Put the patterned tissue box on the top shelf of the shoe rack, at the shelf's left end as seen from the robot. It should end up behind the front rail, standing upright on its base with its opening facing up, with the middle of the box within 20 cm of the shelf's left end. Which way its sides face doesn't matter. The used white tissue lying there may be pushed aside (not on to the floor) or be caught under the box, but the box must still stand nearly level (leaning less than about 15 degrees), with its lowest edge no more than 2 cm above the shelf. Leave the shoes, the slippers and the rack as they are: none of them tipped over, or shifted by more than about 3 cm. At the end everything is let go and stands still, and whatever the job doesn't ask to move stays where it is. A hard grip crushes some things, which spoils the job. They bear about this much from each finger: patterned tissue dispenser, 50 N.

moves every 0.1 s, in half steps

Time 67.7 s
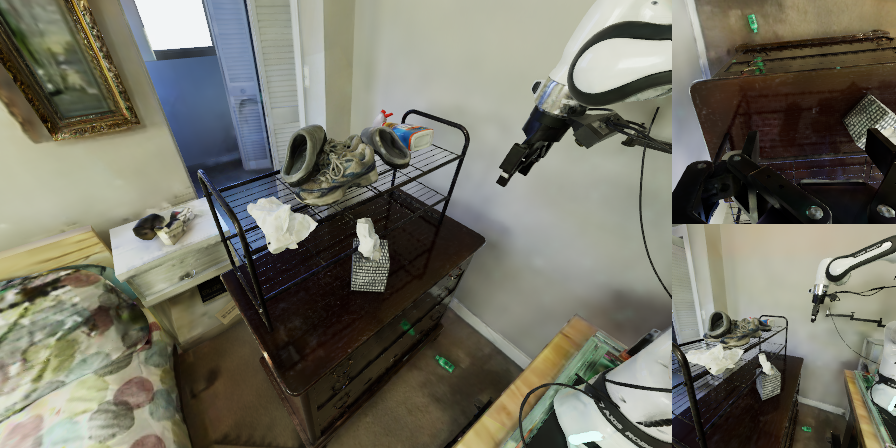C541 R605591389494599509417500444088e648510270

R475516499500500500469
R451534500500500500469
R441540499500500500473
R426552497500502500483
R420556497499502502492
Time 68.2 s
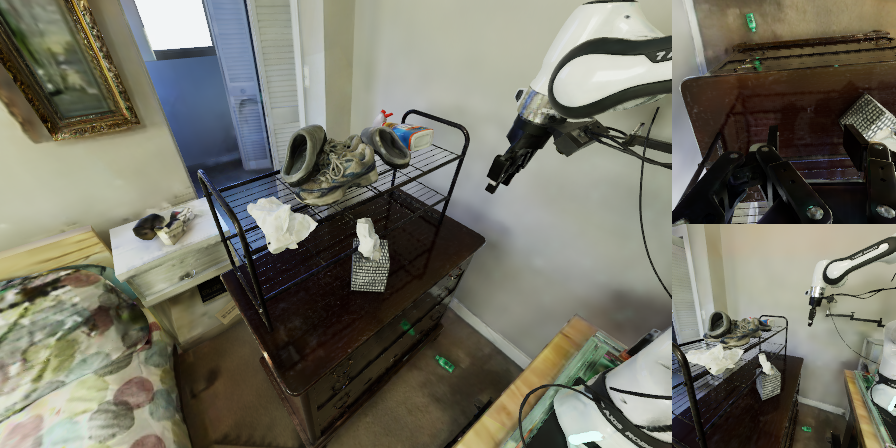C541 R597596389495599509418501443058e646509274

R415560498
R434548498
R433548496
R431550495
R421554493
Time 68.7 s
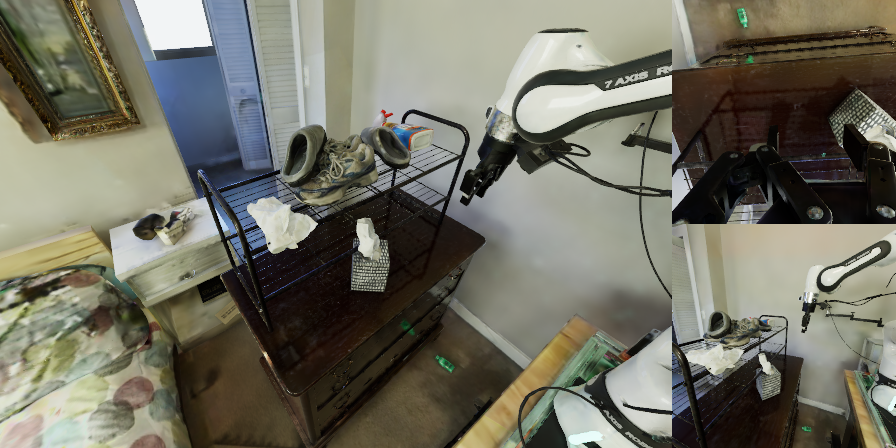C541 R585605389495600508418501443058e642507280

R434548494
R430550493505510504500
R427552494509520505500
R423556490512526507500
R420562486517532506500
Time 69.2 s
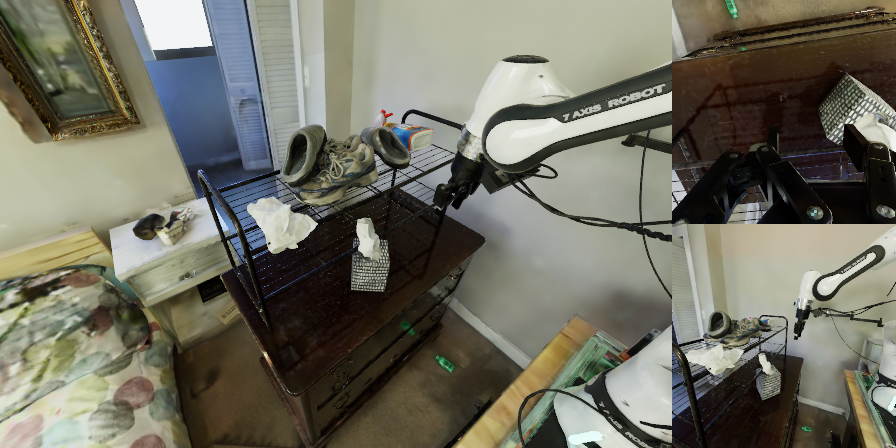C541 R571614388494599513413501450058e636506286

R421564487519538505500
R444550489518532505500
R446550490518534505500
R446550495521538506500
R440556494524544505500
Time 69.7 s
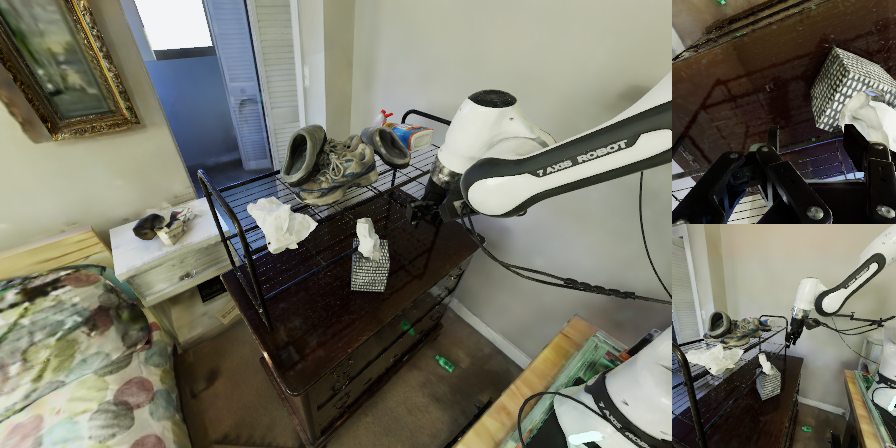C541 R558623386495596526404503471058e630506290

R433562490525546507500
R452550490517534506500
R454546491515530506500
R461540496513528505500
R457534501513526505500
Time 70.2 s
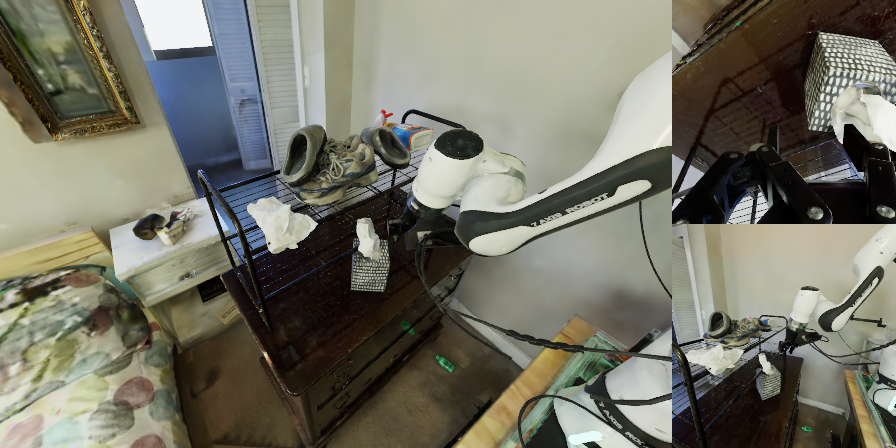C541 R548632382500593537400503492058e623507295

R457530501510522506500
R463526503509518505500
R470522506507514503500
R476518506506510502500
R481514506504508500500
